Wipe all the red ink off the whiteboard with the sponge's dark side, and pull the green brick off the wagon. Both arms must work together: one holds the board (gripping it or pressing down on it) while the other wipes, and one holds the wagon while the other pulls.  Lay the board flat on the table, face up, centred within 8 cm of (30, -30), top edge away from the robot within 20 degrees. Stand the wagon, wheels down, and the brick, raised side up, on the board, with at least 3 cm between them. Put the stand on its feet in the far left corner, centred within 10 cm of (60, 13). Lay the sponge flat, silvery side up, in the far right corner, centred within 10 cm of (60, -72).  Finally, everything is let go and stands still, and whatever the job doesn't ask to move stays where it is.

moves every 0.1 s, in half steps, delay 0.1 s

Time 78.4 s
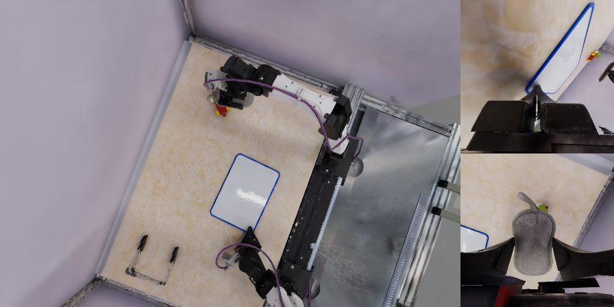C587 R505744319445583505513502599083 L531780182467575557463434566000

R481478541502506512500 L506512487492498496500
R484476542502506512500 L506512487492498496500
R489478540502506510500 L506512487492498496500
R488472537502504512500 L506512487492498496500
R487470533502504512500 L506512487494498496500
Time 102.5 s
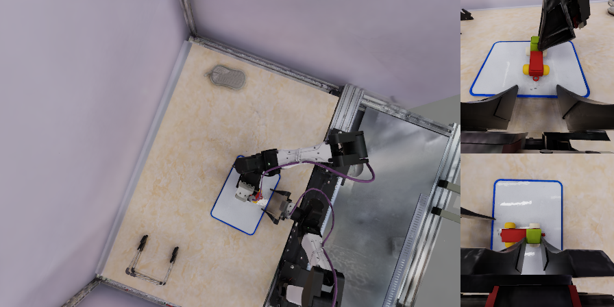C587 R520767224464561429412503547031 L544778210411520540541501591088

R494496502
R496496501
hold
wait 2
R498506501 L476504505500502500500
R498512501 L454506509500506500500
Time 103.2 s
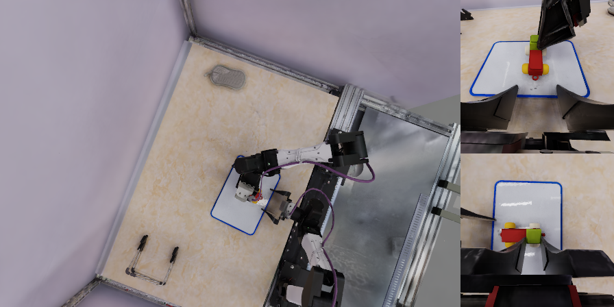C587 R520766224464561429412503547031 L544778210411520540541501591088

R498518501 L443512519500508500500
R498526501 L441512535499508498500
R498524501 L462512546499510498500
R500526500 L475514541499512498500
R507528502 L490506536500510500500
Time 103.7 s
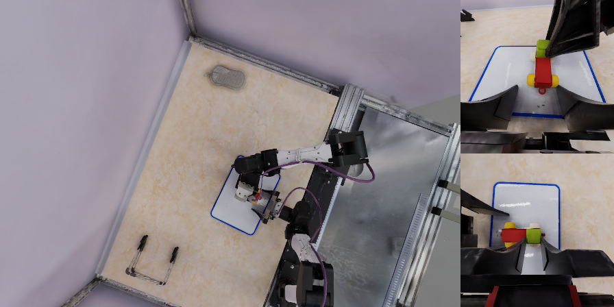C587 R519765224463560429412501547031 L533780210410521538539502592088

R507530502 L499502532502510499500
R507530502 L503502526502508499500
R509530501 L505504526501508497500
R509528501 L507504523499508498500
R509524501 L506506521499506498500
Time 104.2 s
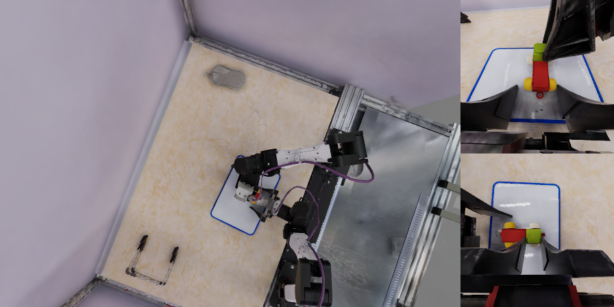C587 R519767224463560429412502547031 L532780212411520540541501591088

R503512501 L504504518499506498460
R501508502 L503502514502504499460
R501508504 L500502506500502500460
R503508503 L501502504500502500460
R503508503 L501502504500502500460
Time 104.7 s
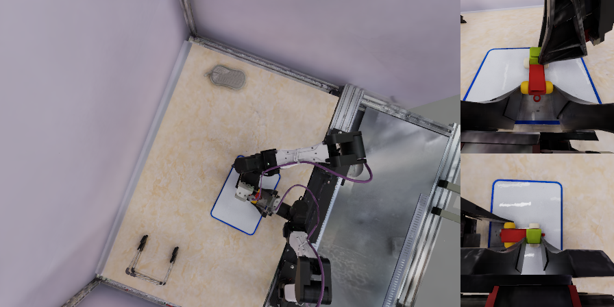C587 R519768224464560428412502547031 L532780214412521542543502590067

R503508503 L501502504500502500460
R503498503 L503504503
R503488503 L503508501
R503476501 L503506501
R503466501 L502506499
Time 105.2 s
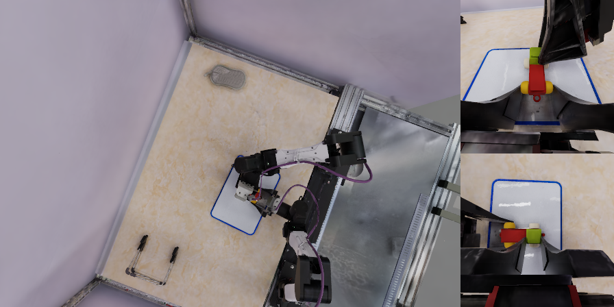C587 R519768224463559428412502547031 L532780215411520542543501590067

R504466500 L502506499
R504458500 L501506497
R504452499 L501506497
R503446497 L500506496
R500440496 L500506496
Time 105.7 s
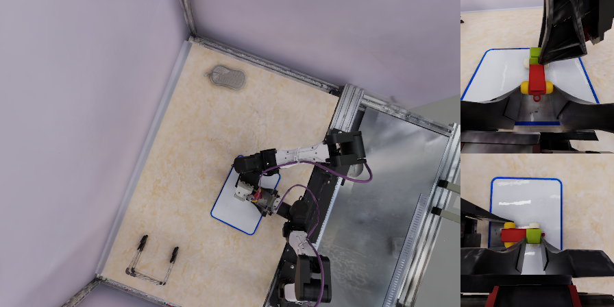C587 R519768225464562430412503548031 L533780215412520543544500590067

R500434496 L498506494
R500428494495498504490 L497506493
R499426492494498507490 L496506491
R498428490492498507490 L498506490
R496430491493498509490 L496506491
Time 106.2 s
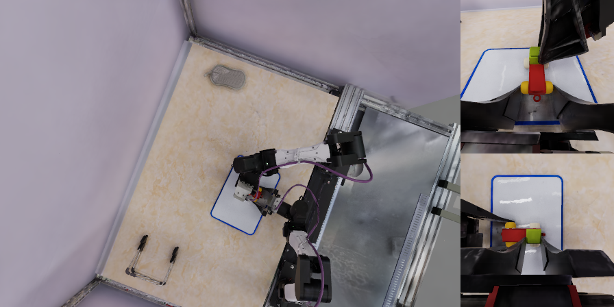C587 R520767226466564431413505548031 L533780216413520544545500589067

R496432489493498509490 L496506491
R494432489493498509490 L496506489
R494432489493498509490 L496504491
R494438489493498509490 L496504491
R495460491495498508490 L496504491
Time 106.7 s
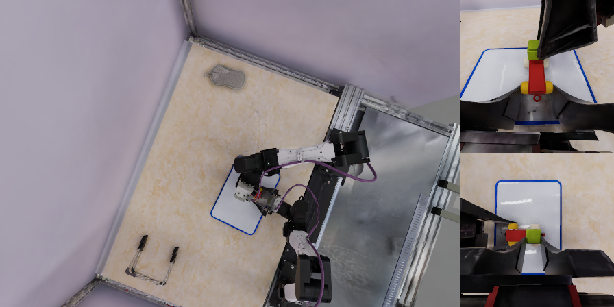C587 R520761225464562430412504548031 L533781216413520544545500589067

R500496496 L497504493
R504520500 L497504493
R504524500502500495490 L498504494
R503522501 L498504494
R503522501 L499504496
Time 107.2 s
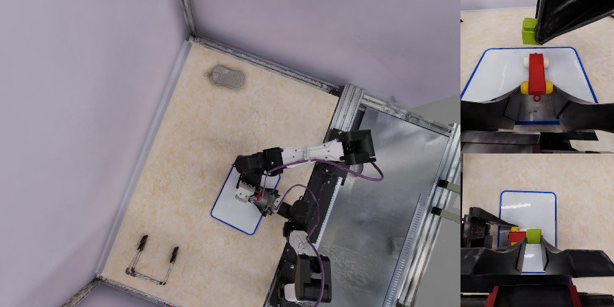C587 R519756224463559428412502547031 L533781216412520543544500590067

R503518501 L499504496
R501512502 L499504496
R501506502 L499504496
R500504500 L499504496
L499502496
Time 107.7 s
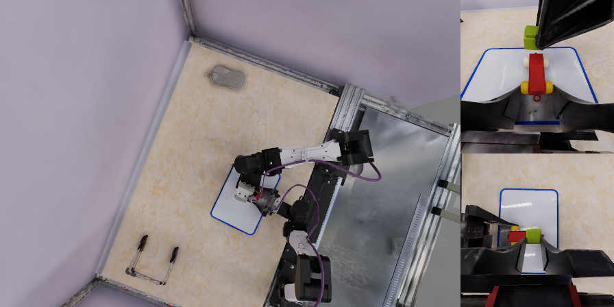C587 R520758224464560428412504547031 L533781216412520543544500590067

L499502496
R496500501 L499504496
R494498502 L499504496
R497500503 L499502496
R497500503 L499502496
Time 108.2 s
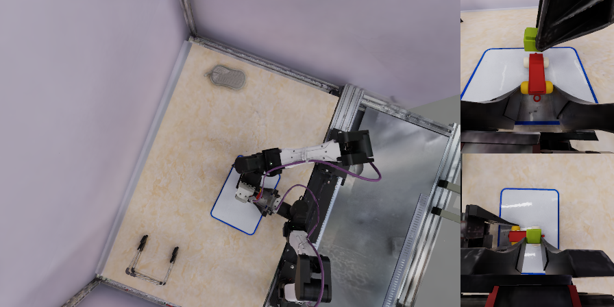C587 R520758224464560428412504547031 L533781216412520543544500590067

R497500503
hold
R483508477
R469514452
R459520430
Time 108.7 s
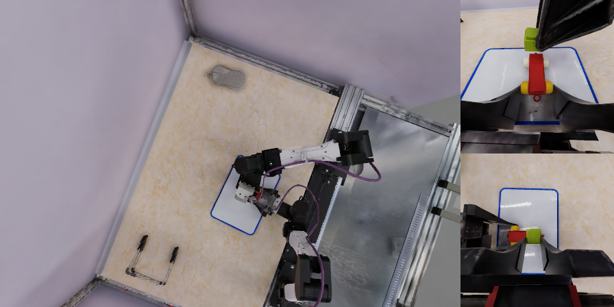C587 R519760223464560429412504547031 L533781215412520543544500590067

R448512419
R438502421498504505490
R433496425498506507490
R433502425498506507490
R438508425498506505490
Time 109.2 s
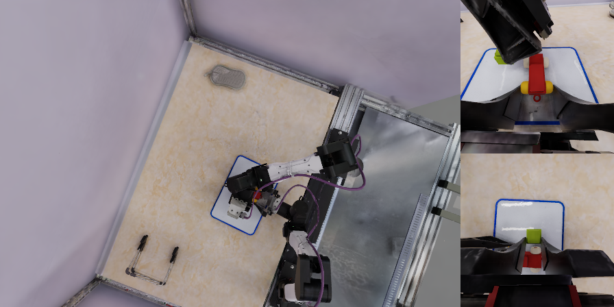C587 R513766208467562429411504545031 L533781215412520543544500590067

R446506435498506505490
R460518457497506503490
R471528479498506505490
R478516491496506506490
R482506496496504506490
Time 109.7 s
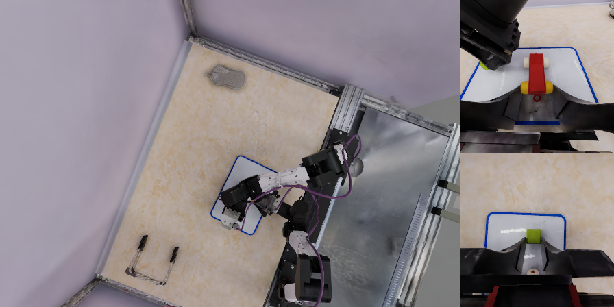C587 R507773199466562429411504546031 L533781215412520543544500590067

R489496498497504503490
R490492497
R493498498
R494506500
R494512500
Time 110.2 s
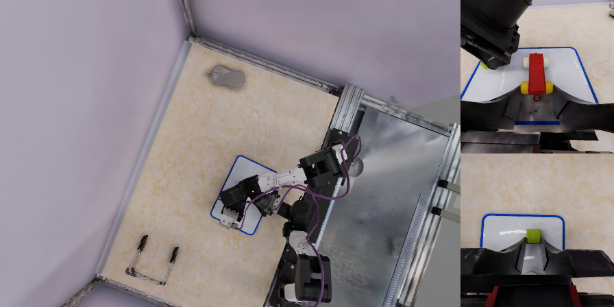C587 R506774199465561429412503547031 L533781215412520543544500590067

R496520500
R498516501
R498510501
R499504503500502500534 L501502497497500499522
R501504502500502500534 L501502497497500499522
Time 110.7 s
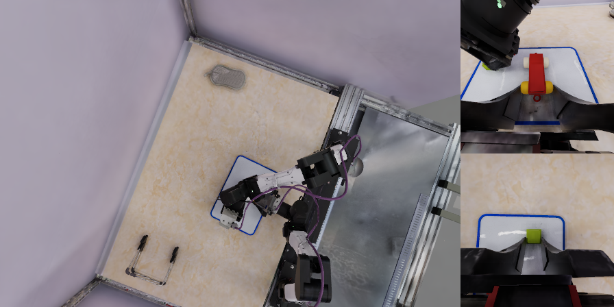C587 R505775198464560429412503547031 L533781215412520543544500590067

R501504502500500500532 L501502497497500499521
L507502508
L509504512499506496500
L509504512499506496500
L509502512499506496500
R501482502 L512484508499506496500
R506462504 L517464506499506496500
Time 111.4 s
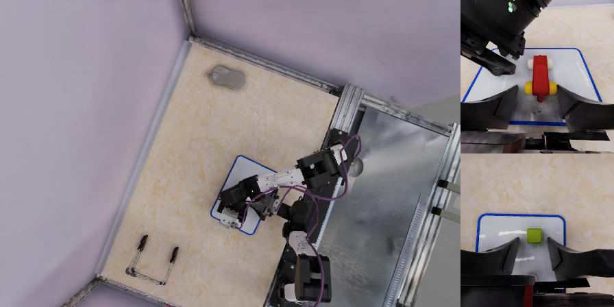C587 R505776198464561429412503547064 L532780214410519540541500591087

R514434510 L528452500499506496500
R523408515 L540442498503506497500
R523392515 L540440504510504498500
R532386522 L554436508520502497500
R542402527 L557432509526500497500
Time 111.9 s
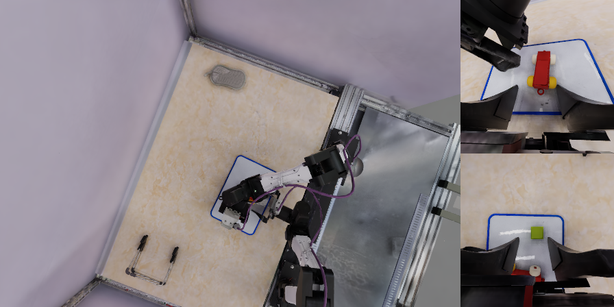C587 R507768199464561429412503547064 L534779208412525540544513589088

R550424530 L557428509531498497500
R551440528 L550426513533496498500
R536458521 L542426516535492497500
R523472517 L539428519537492497500
R515482511 L538424526541492495500
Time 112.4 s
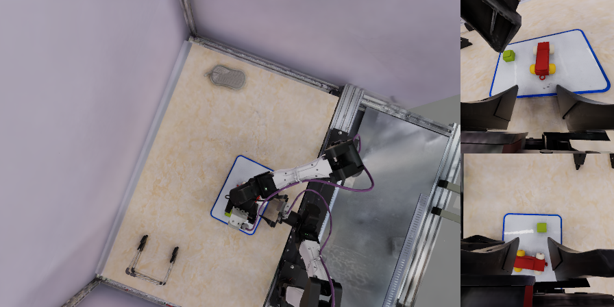C587 R513757202464560429412502547064 L542777203413527540546519587088

R513484512 L536422534544494497500
R511482511 L535422536544494497500
R508480510 L534424539544494497500
R504482505 L535422542544494497500
R502488499 L535422542545494494500
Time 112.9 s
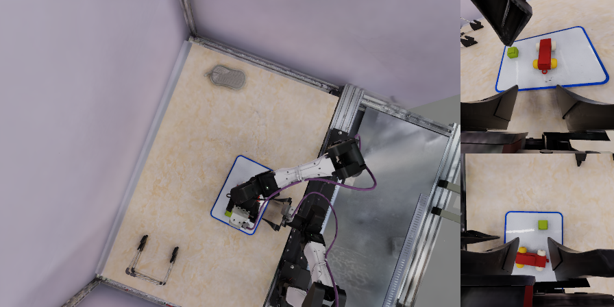C587 R515756204464561429412503547064 L545775200412527539545520587088

R503498497 L531424544545494494500
R501502497 L527428543543496495500
L523432545544496497500
L522434547544496497500
L521434550544498497500
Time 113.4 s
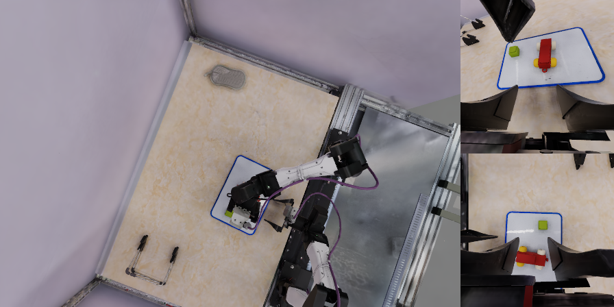C587 R515754204464560429412503547064 L547774199412527538544519588088

L521434552544498497500
L520438548541498495500
L515454539533498496500
L508478522520498497500
L501498508508498499500
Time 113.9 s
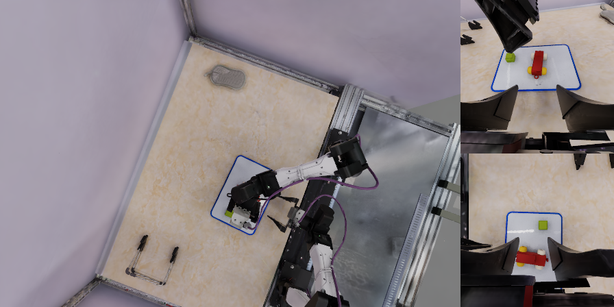C587 R515754204464560429411503546064 L549766205412521542543503590088

L500506500
L499508498
L501510497
L501510497
L501508497494502500500
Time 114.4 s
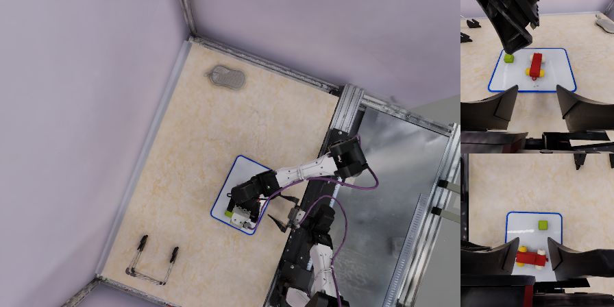C587 R515754204464560429411503546064 L549765207411520542542499591088

L501508497494502500500
L499508498494502500500
L499508498494502500500
L499508498
L501506497
L501504497
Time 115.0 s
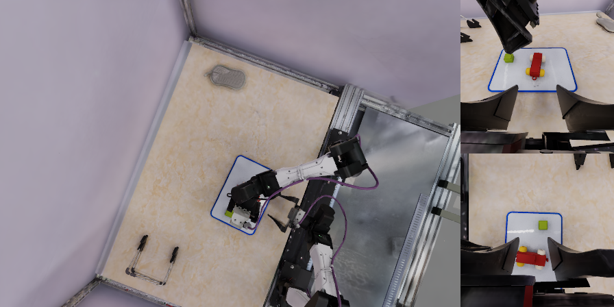C587 R515754204464560429411503546064 L549766206411520542542500591088

L499504498
L499504498
L501504497
hold
hold
